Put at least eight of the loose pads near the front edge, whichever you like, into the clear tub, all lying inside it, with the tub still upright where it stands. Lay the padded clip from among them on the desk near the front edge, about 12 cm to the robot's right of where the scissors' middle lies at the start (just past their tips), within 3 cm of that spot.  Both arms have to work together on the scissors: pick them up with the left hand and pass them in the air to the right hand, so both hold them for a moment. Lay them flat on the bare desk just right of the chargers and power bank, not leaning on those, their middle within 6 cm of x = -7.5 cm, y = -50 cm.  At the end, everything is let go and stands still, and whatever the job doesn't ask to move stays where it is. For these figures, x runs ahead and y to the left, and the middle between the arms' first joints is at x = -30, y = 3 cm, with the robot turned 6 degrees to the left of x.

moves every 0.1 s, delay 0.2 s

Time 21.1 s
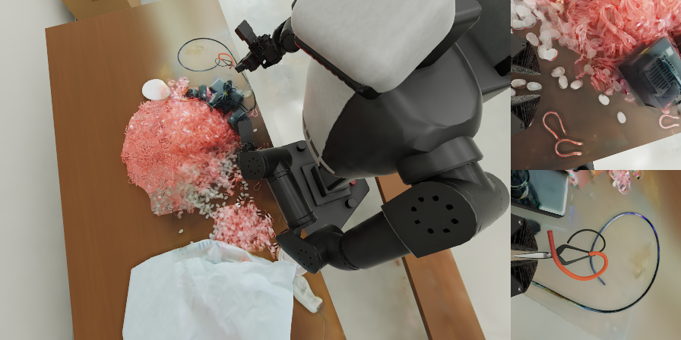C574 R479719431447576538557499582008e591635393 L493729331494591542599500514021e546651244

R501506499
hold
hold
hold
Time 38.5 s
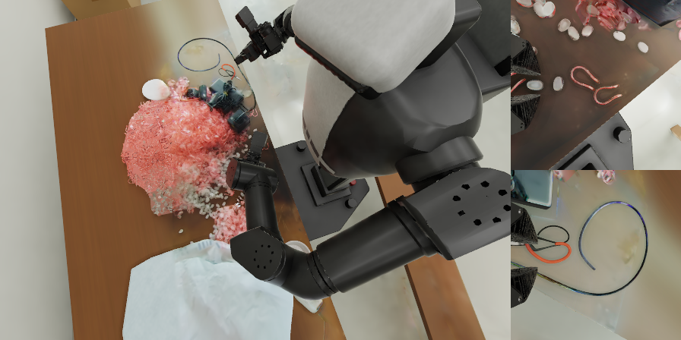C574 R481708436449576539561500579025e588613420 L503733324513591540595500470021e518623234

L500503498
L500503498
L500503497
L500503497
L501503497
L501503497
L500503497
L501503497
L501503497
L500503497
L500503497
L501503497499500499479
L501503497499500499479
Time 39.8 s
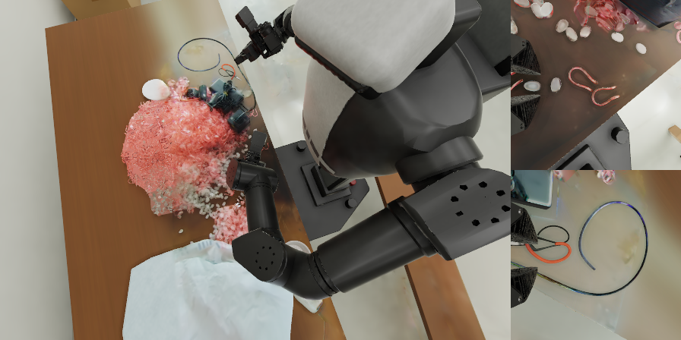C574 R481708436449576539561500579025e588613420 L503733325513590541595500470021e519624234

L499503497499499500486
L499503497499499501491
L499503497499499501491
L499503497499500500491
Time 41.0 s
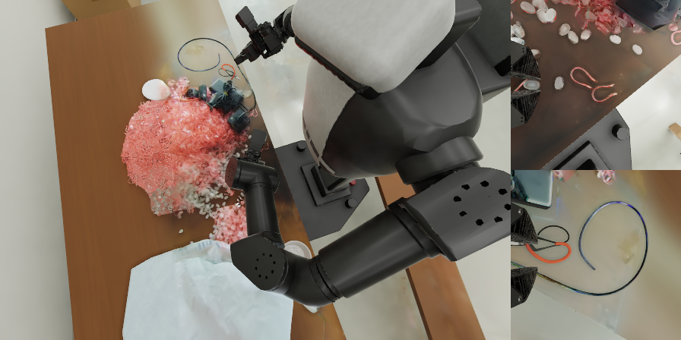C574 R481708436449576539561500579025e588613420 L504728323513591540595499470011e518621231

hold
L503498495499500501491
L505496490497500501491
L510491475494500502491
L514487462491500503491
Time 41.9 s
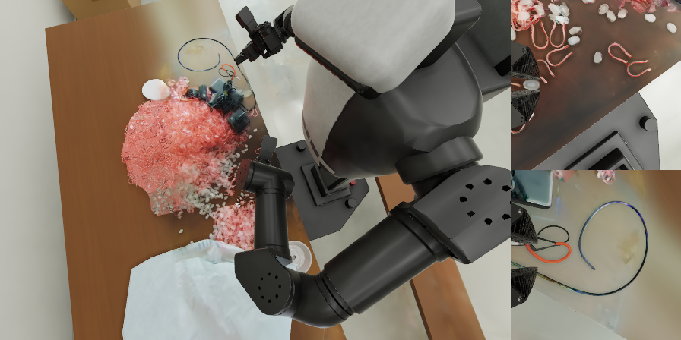C574 R481708436449576539561500579025e588613420 L510723305508597525596499471011e520615223

L525486441485501504491
L525487443486501504491
L525490442486500504491
L526491441486500503491
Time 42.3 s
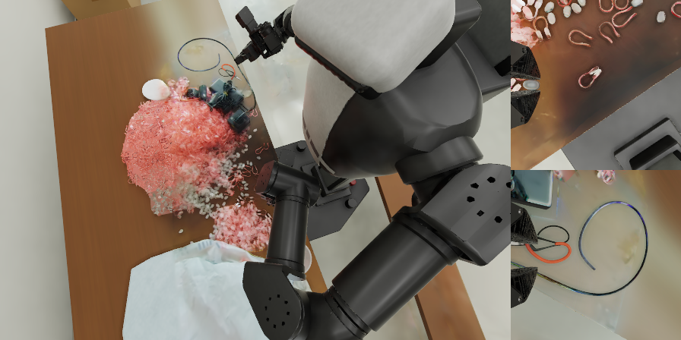C574 R481708436449576539561500579025e588613420 L520716281501600503596500471011e522610215

L526493441486500503491
L526495440485500504491
L519496441485501505491
L516496436483501506491e485489512
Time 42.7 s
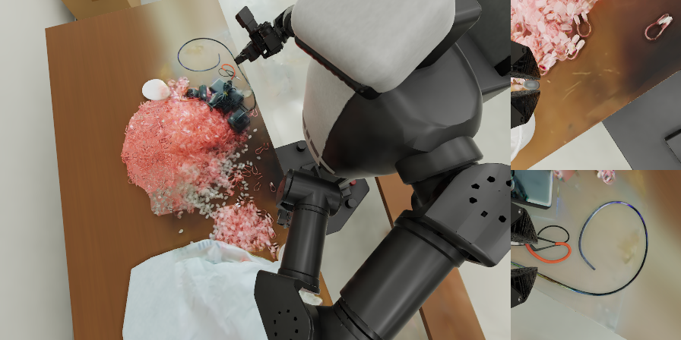C574 R481708436449576539561500579025e588613420 L531713257496599483596499471011e525608211

L512507443486500504491e490493509
L506518455490500503491
L502526469495500501491
L500531482e489498513
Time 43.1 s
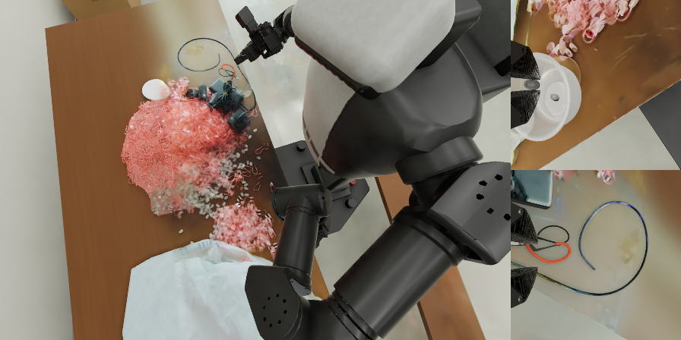C574 R481708436449576539561500579025e588613420 L536715237489594467596501471011e521604214

L499524486e486496517
L496516487
L498508492
L500503497
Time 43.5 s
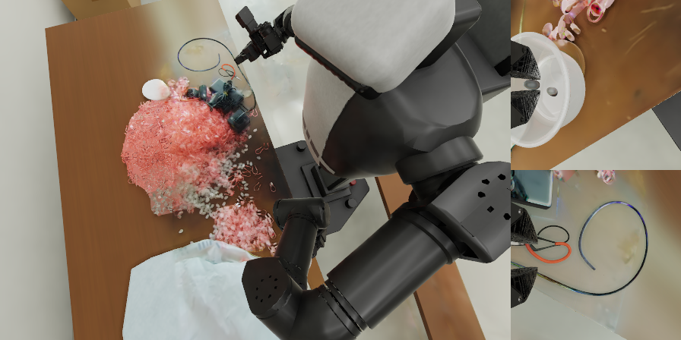C574 R481708436449576539561500579025e588613420 L536726229489593465596500471011e519605217

hold
hold
hold
hold
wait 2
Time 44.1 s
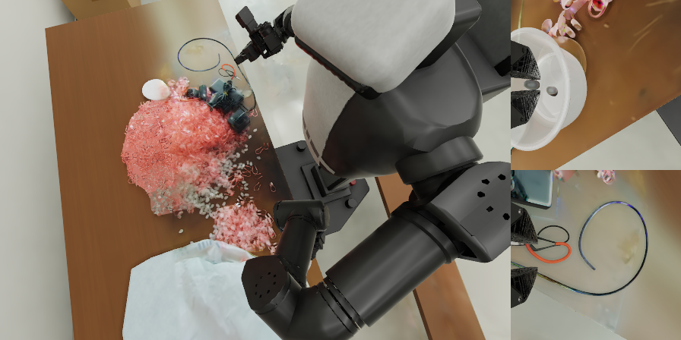C574 R481708436449576539561500579025e588613420 L536727229489593464596500471011e518605218

hold
L500500500500500500514
L500500500500500500512
L500500500500500500509
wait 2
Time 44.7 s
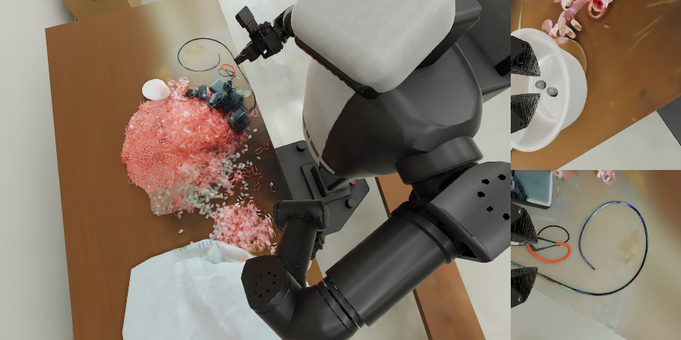C574 R481708436449576539561500579025e588613420 L536727229489593464596500471019e518605218

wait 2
L501491503
L502483506
L501472515
L501464521e487481511
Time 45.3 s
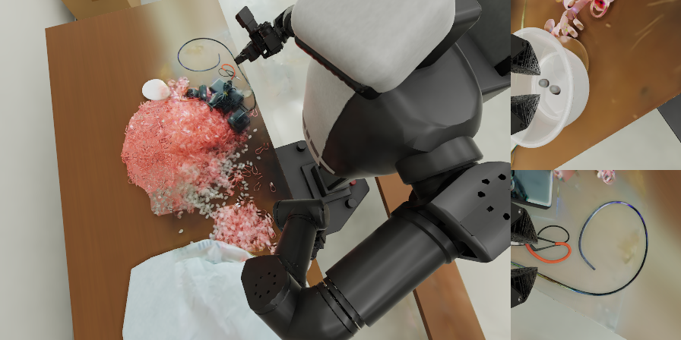C574 R481708436449576539561500579025e588613420 L536725229489593464596500471020e518604218

L493473539507494500500e484474514
L483483549511489501500
L478493558514484501500
L478501564516482501500
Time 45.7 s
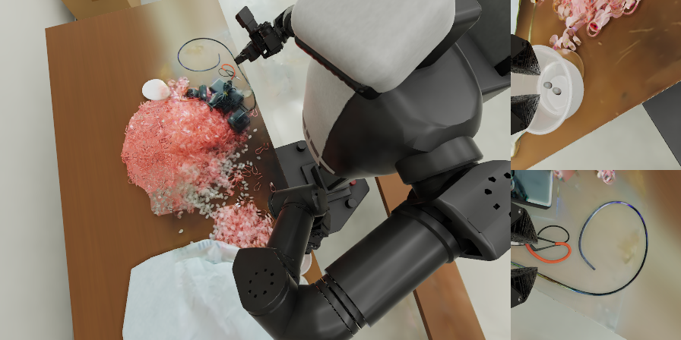C574 R481708436449576539561500579025e588613420 L535713243493595470598500480020e515598221

L474504564516481502500
L477505563515480500500
L476507563515481500500
L476509564516481501500
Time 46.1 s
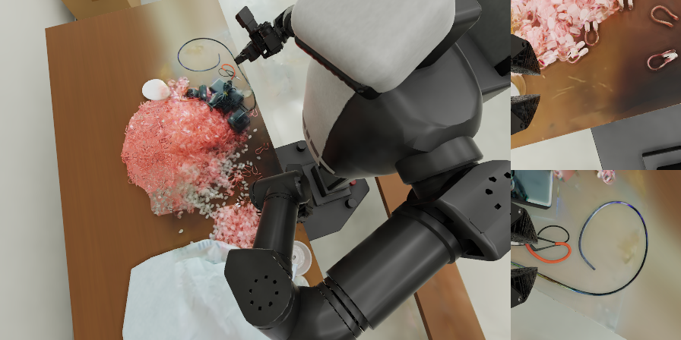C574 R481708436449576539561500579025e588613420 L527714268499600490600502508020e514598221

L478511563515481502500
L478512562514481504500
L479514562514482506500e510541509
L480516561513482507500e514546512
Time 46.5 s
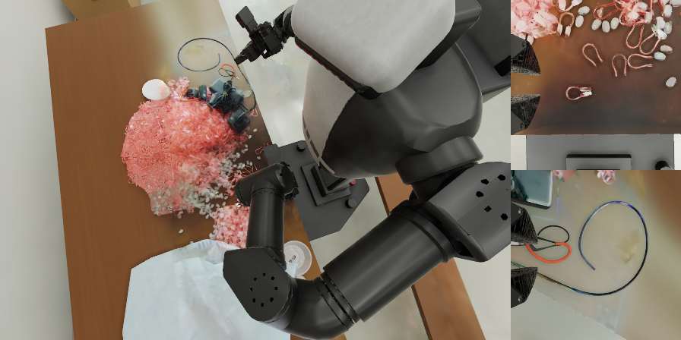C574 R481708436449576539561500579025e588613420 L517718294494599511594501535020e516607224

L482518562513481506500
L482519562514482506500
L485516550511486505500
L489513538508489503500
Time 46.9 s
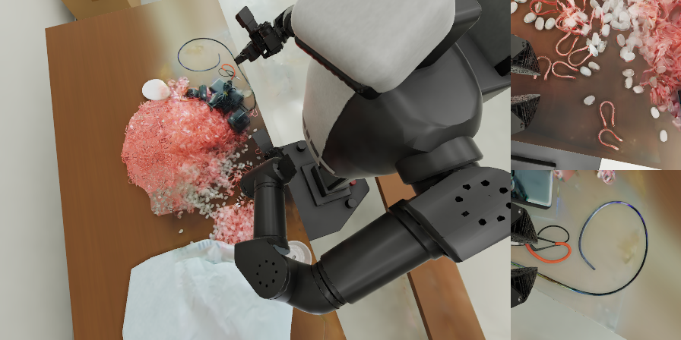C574 R481708436449576539561500579025e588613420 L508724316480595525583502556021e519621229

L492507524505493502500e513522510
L497504511503496501500e512516504
L499501504
hold
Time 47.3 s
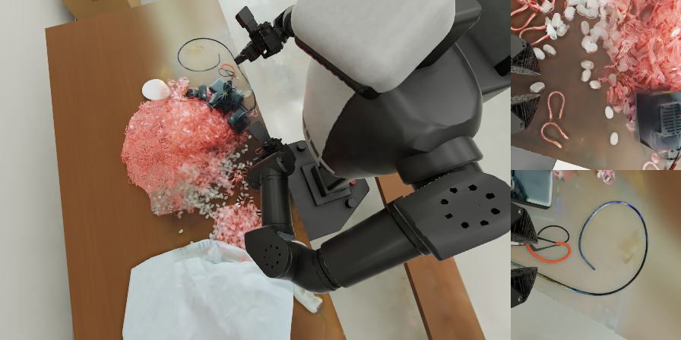C574 R481708436449576539561500579025e588613420 L504729330472591531574500567021e524632236

L498500499
L498500499
L498500499
hold
hold
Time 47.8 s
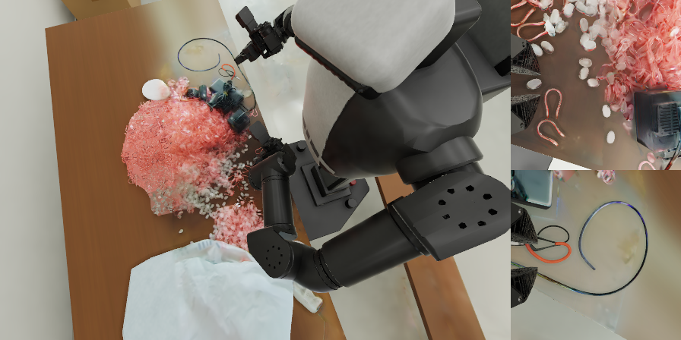C574 R481708436449576539561500579025e588613420 L504729330472591532573499568021e525633236

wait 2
L500505499
L501510499
L503510498
L504507499
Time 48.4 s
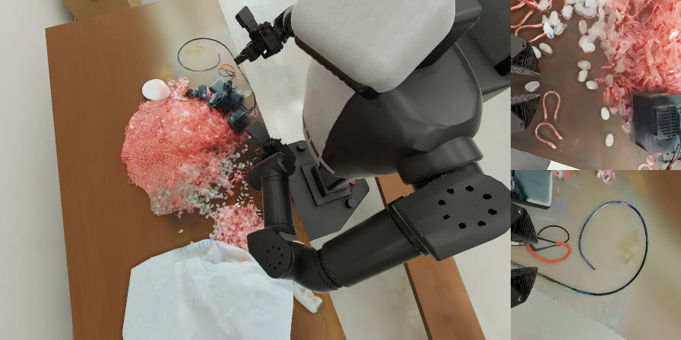C574 R481708436449576539561500579025e588613420 L503731330471590532573499568021e526634236

L502505501
L502506501e507508502
L502504501500501500480e506507501
L502501501500500499480
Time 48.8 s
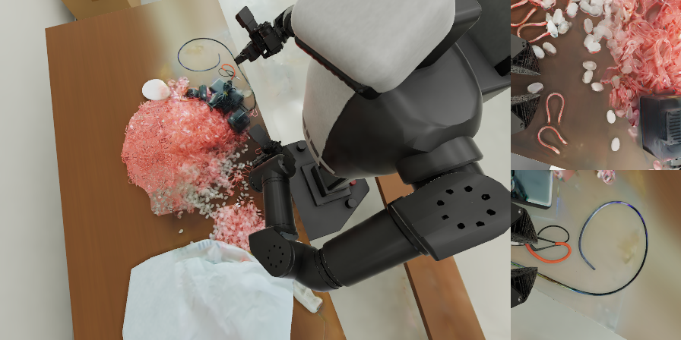C574 R481708436449576539561500579025e588613420 L504733330471590531573500568021e527635236

L501501499499500500487
L501501499499500500490
L501501500500501500490
L501501500500501499490
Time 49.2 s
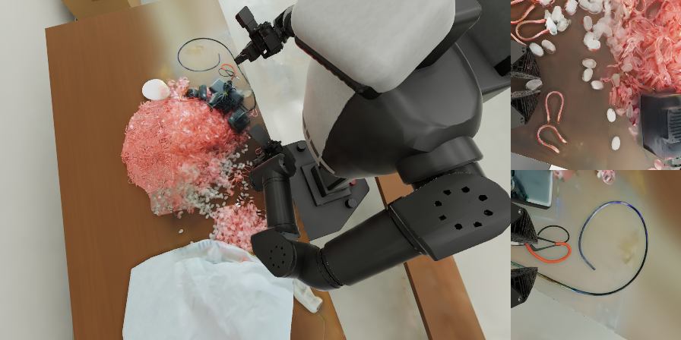C574 R481708436449576539561500579025e588613420 L504733330471590531573500568011e528636236

L501494498
L501487497
L500482500
L499482501e503500494
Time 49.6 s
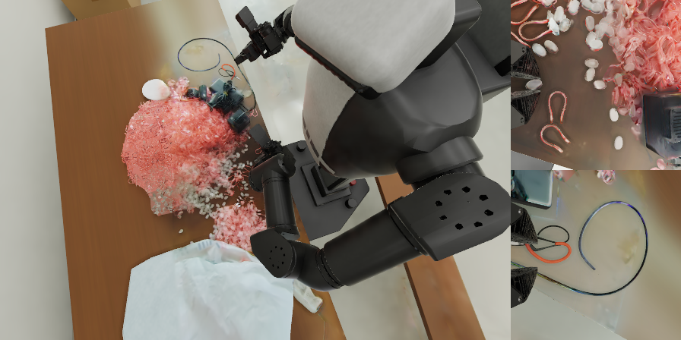C574 R481708436449576539561500579025e588613420 L505733329472591531573499568011e528636236

L499489501e504502496
L499495503
L500498502
L500498502
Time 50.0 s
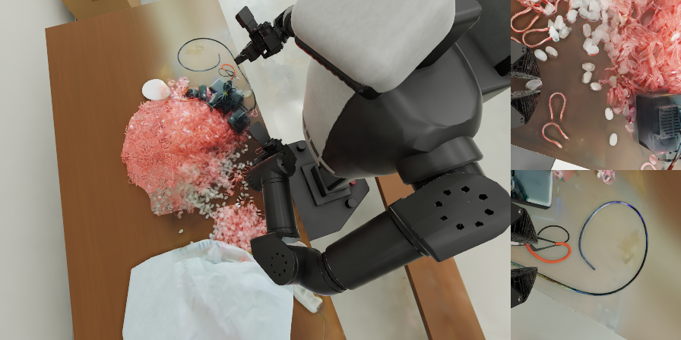C574 R481708436449576539561500579025e588613420 L504728329472591531574499568011e528635234

L500498502
L500498502
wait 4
L502499495499501500490
L504497489498503499490
L511492472494508497490
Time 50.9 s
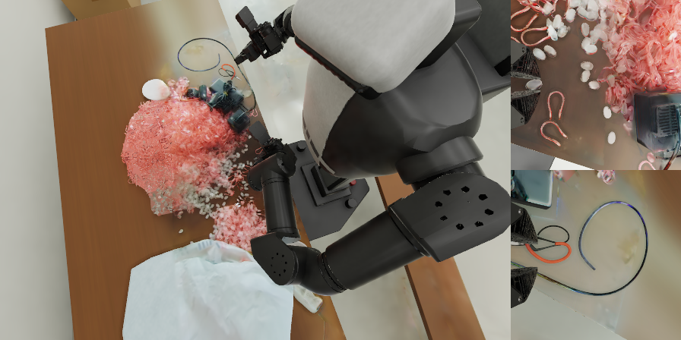C574 R481708436449576539561500579025e588613420 L505727329472591531574499567011e528634233

L516488458490513495490
L517485446488516495490
L518482441488518494490e492469476
L520483438487519493490
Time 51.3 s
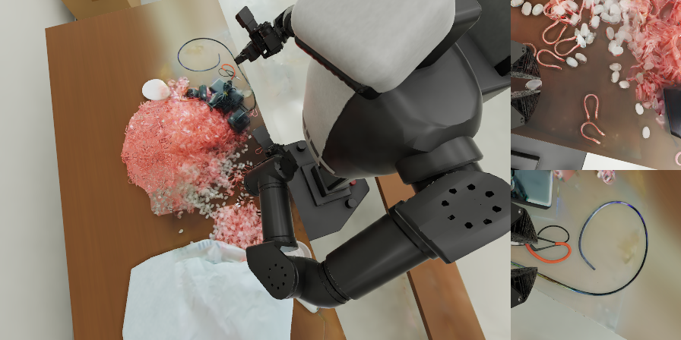C574 R481708436449576539561500579025e588613420 L511724316482595525583501556011e525628228

L519484439487518494490
L520486438486518496490
L521488436485519497490
L522490437485519499490
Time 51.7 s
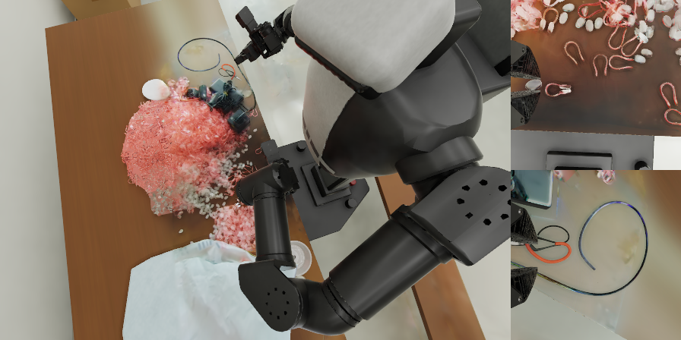C574 R481708436449576539561500579025e588613420 L520717291496599510595500532011e522616219

L521491436485519500490
L523493436484519500490e492474497
L523494436484519500490e489474502
L523495434484520500490
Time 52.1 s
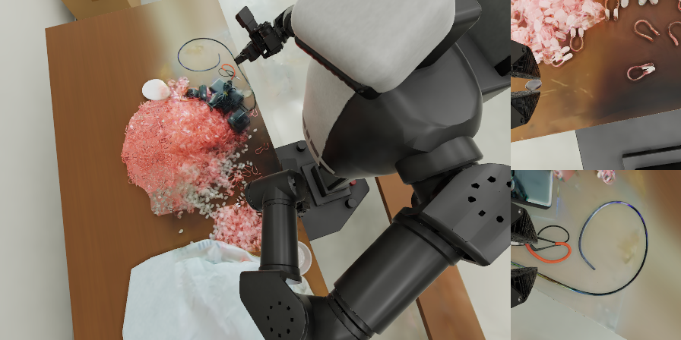C574 R481708436449576539561500579025e588613420 L530713262497599486600503501011e522607215

L523496434484520500490
L519507448487514499490e494497507
L513517459491509499490e491498512
L501525470495506500490
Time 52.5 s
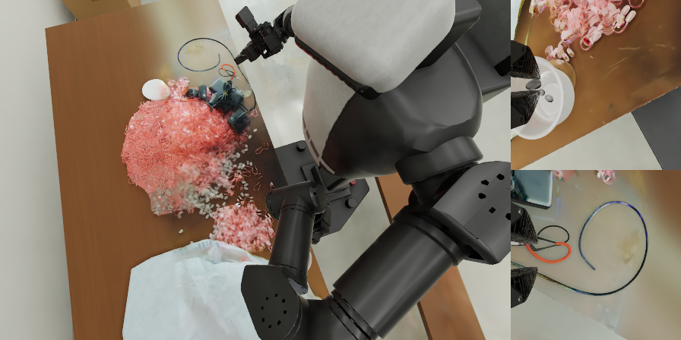C574 R481708436449576539561500579025e588613420 L537712241491595469597502477011e520603215

L501530476497502499490
L499525485
L500519489e494502510
L499510494e493499509
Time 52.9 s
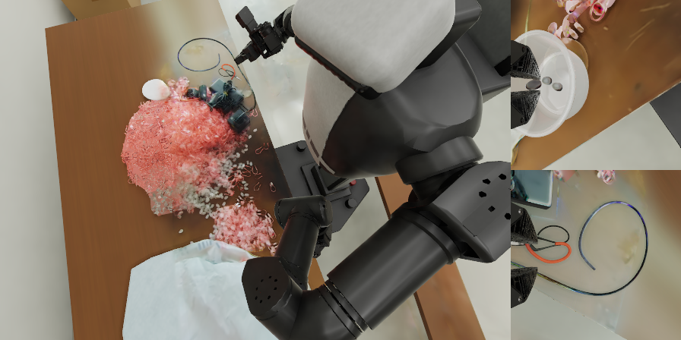C574 R481708436449576539561500579025e588613420 L538724229489593464596500471011e518604218

L498502495
L498500498
hold
hold
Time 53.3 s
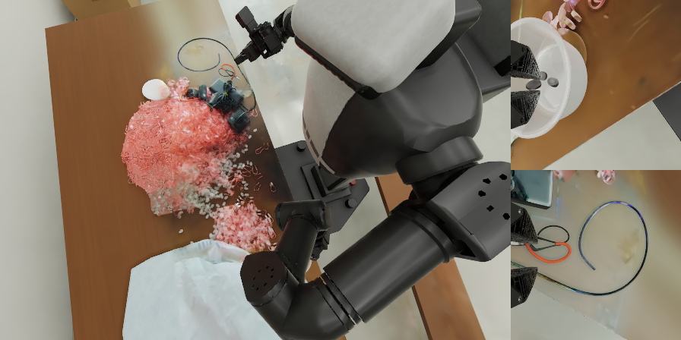C574 R481708436449576539561500579025e588613420 L539726228489593464596500471011e517604220

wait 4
L500500500500500500514
L500500500500500500511
L500500500500500500508
hold
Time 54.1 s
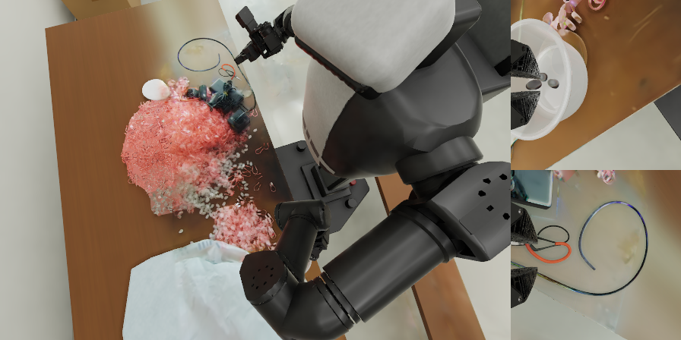C574 R481708436449576539561500579025e588613420 L538726228489593464596500470016e517604220

hold
hold
hold
L501491503
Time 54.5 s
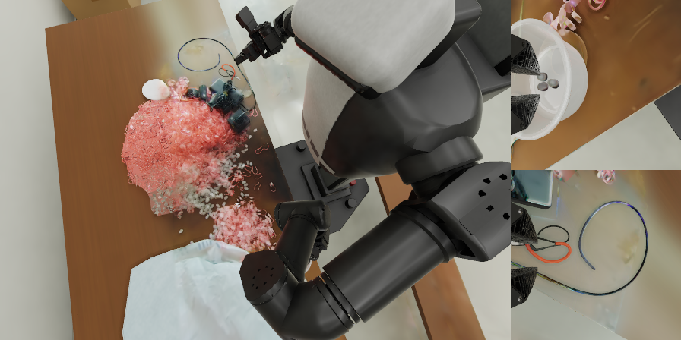C574 R481708436449576539561500579025e588613420 L538726228489593464595500470020e517604220

L502483506
L502472516
L501464522
L490474539507501499500e485475515
L480486552511502497500e482469520
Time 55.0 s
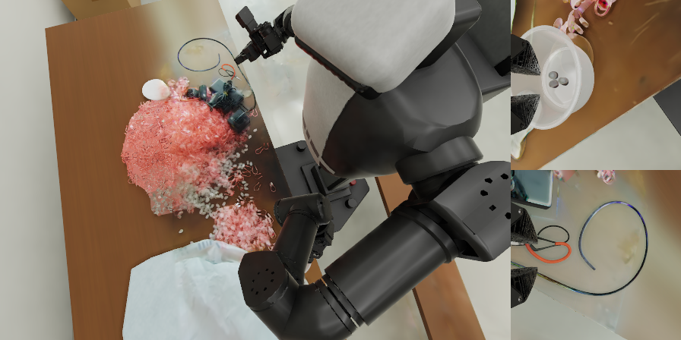C574 R481708436449576539561500579025e588613420 L540717231490592463596499471020e516601220

L471493558512504497500
L469500562513504497500
L469502563514504497500
L468503562513503497500e496495507
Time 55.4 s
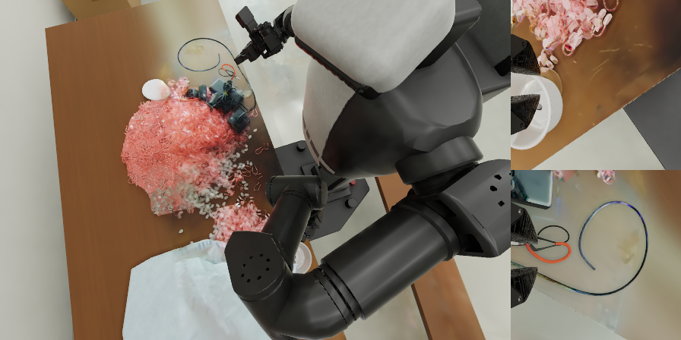C574 R481708436449576539561500579025e588613420 L533713251495597476595498468020e510592226

L468504560512503497500e498502505
L470506562513502496500
L470508561513502496505
L468509559512502496505e498515508
